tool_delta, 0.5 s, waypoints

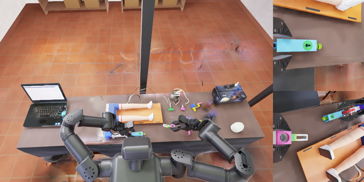R 292 1187 404, -54 82 17, 30 0 95, 28. L -28 1297 373, 49 87 2, 6 -1 -100, 42. Camera 1339, 0 84 54, 100 0 0

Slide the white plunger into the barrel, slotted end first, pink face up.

R500500500500500500489 L501498524500500500499
